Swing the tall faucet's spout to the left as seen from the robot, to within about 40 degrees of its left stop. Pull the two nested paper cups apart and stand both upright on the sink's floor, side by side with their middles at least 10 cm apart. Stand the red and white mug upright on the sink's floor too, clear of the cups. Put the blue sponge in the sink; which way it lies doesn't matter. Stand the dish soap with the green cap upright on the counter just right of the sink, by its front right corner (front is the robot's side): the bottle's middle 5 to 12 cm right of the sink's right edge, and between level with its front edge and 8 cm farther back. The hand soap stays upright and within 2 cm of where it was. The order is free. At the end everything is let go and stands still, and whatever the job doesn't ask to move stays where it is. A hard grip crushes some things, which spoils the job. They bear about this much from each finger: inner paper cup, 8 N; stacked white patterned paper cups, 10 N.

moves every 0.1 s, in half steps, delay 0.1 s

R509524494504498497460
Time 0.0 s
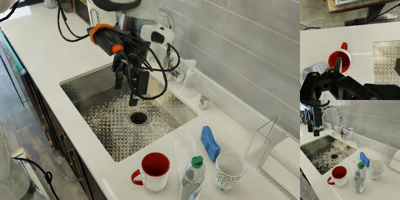C543 R484622377480594474449513585088e392553341

R521548491505496495460
R524566486509496490460
R522564486508496489462
R518562489510494488472
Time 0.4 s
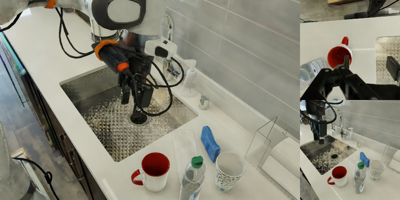C543 R488632375485596477448512584059e391553341

R518564489510494488482
R521564491510494488492
R518562489510494488500
R518562489510494488500
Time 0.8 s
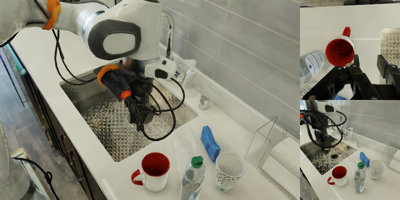C543 R492645373494599484445510583036e389554338

R518564489510494488500
R519558491509496490500
R517546491507496493500
R515536493505496493500
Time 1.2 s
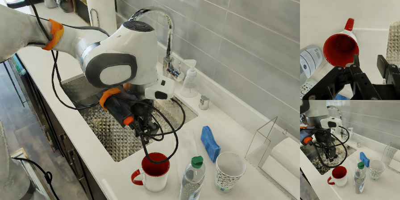C543 R496658371501600491443508581036e389554337

R510520496
R507516495
R509514494
R511518494
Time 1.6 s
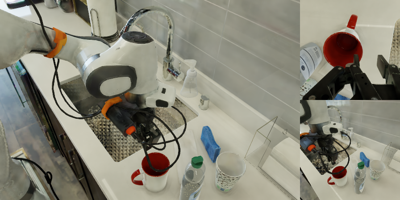C543 R498663370504600492442508581036e390554338

R510516496
R508512497502500498500
R507512495
R507514495
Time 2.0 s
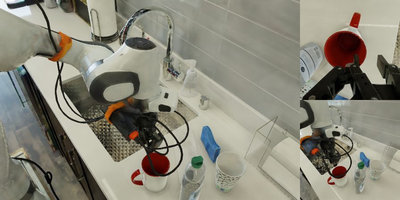C543 R500666369504600493442508581036e393553339

R508514497
R506508499
hold
hold
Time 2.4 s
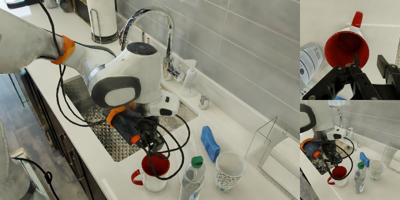C543 R500668369504600493442508581036e394553339

hold
R500522498502498498500
R498546498
R496560499
R498552500
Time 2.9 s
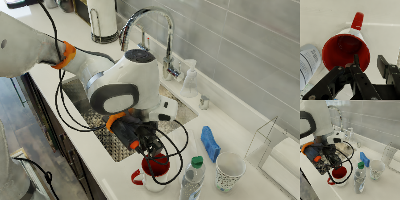C543 R500674369505600494441508580036e396553340

R500532500
R500522500
R502510500500500500464
R502504500500500500464
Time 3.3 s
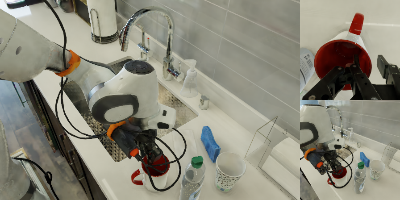C543 R500680369505600494441508580034e400553342

R502500500500500500468
R502500500500500500478
R500500500500500500488
R500500500500500500495
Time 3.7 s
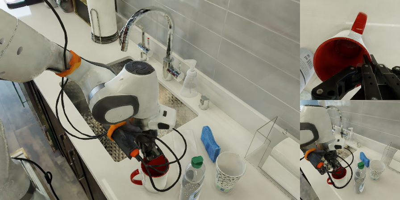C543 R500681369505600494441508580006e400553342

R500500500500500500495
R500500500500500500495
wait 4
R500486500
R500472500
R500448502
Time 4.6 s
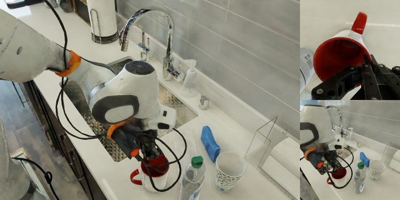C543 R500680369505600494441508580006e399553342

R500436502
R498458502
R500486500
R500504502
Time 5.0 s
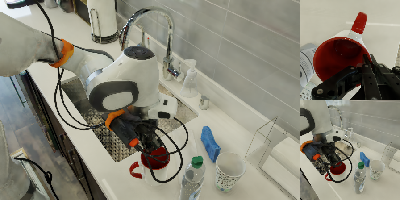C543 R500670369505600494441508580006e394553339

hold
R502496502
R500496502
hold
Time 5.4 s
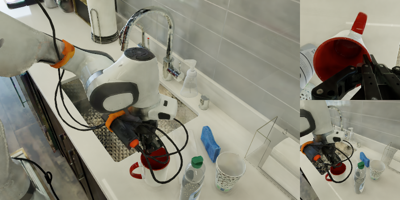C543 R500671369505600494441508580006e395553339

hold
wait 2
R489484518
R478468538
R469472556
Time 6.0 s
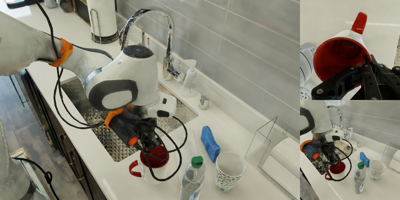C543 R498669371505600494441508580006e393553339

R467488556
R469506556
R467506558
R467508560
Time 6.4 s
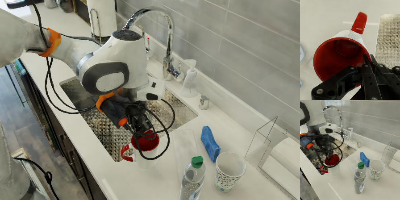C543 R491667383505600494441508580006e390554338

R469512558
R469518558
R471520557
R471522557
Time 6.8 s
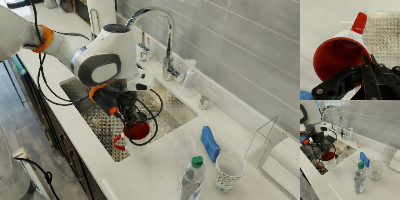C543 R483670397505600494441508580006e390553340

R471522555
R470528554
R472532553
R474536553
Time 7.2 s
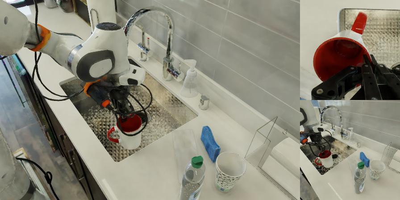C543 R477674407505600494441508580006e393553344

R476538551
R475544547
R479546544
R479550544
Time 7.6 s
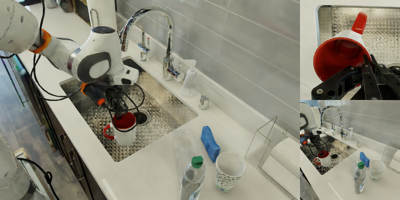C543 R472683417505600494441508580006e398553350

R480550542
R482552539
R482554537
R484554537
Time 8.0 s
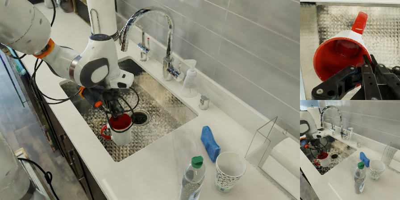C543 R467693425505600494441508580006e406554358

R484556537
R485556535
R485558533
R491534520
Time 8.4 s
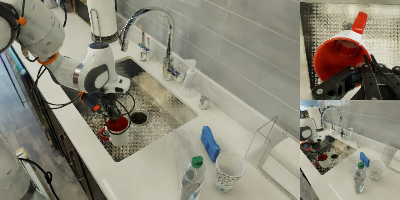C543 R463705433505600494441508580006e414557367

R494530515
R496532513
R492544515
R498528511
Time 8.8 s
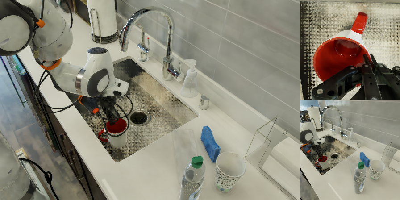C543 R460713436505600494441508580006e419560372

R503516504
R500516502
R498524502
R501520504
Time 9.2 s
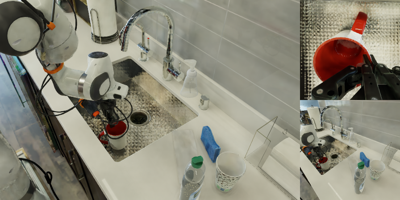C543 R460717437505600494441508580006e422562376

R502512502
R500512500
R500516500
R502518500
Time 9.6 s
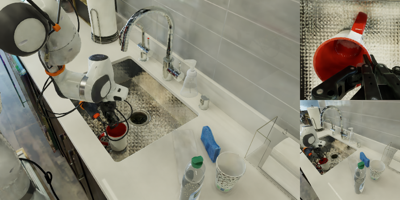C543 R460720437505600494441508580006e423564378

R502512502
R502506502
hold
R502502498500500500523
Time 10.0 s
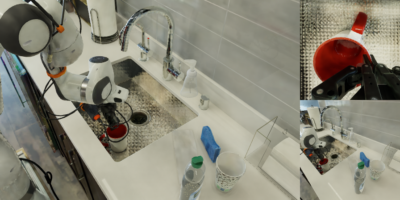C543 R460721437505600494441508580006e425565379

R500502498500500500523
R500502498500500500522
R500502498500500500511
hold
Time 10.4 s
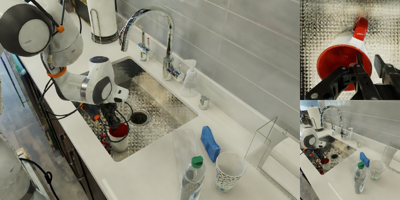C543 R460721437505600494441508581028e425565379

hold
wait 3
R500470500
R500440500
R518414473498500500534
